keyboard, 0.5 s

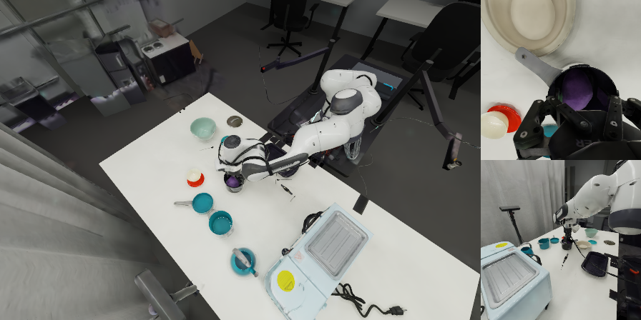R -39 929 450, -1 100 0, 81 1 -58, 75. Camera 990, -1 85 53, 100 1 0

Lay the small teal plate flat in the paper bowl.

> d1 r52 w12 q1 j1 x1
